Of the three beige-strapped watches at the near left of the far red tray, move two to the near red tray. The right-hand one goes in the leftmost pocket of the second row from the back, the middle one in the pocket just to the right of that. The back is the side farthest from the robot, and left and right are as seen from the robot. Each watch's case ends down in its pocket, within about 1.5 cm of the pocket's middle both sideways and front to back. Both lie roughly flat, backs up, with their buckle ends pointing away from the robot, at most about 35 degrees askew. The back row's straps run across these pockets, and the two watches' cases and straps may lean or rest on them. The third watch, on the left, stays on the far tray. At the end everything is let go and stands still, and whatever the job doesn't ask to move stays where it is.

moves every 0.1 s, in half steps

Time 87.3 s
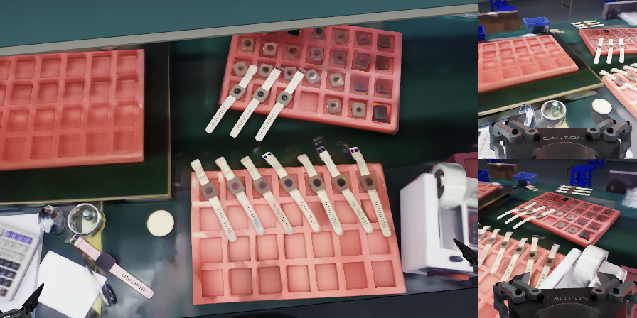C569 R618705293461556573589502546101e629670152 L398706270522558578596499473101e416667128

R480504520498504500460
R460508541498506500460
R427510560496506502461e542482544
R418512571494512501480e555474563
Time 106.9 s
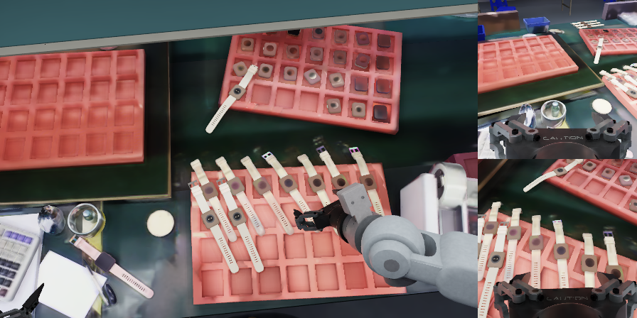C569 R544728312476584549590501543101e646645247 L398706270522558578596499473101e416667128

hold
hold
hold
hold
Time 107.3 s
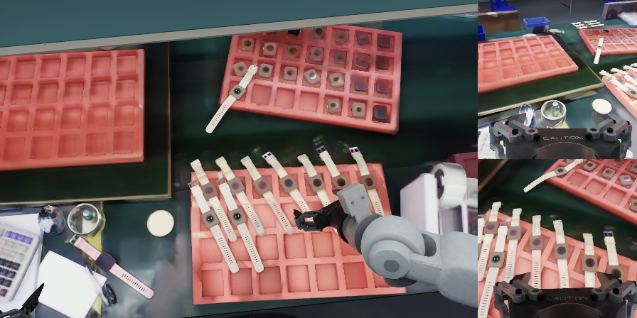C569 R544728312475583549590501543101e646645247 L398706270522558578596499473101e416667128

hold
hold
hold
hold
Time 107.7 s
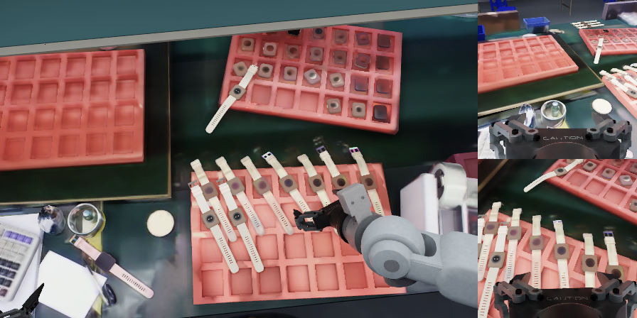C569 R544728312475583549590501543101e646645247 L398706270522558578596499473101e416667128

done
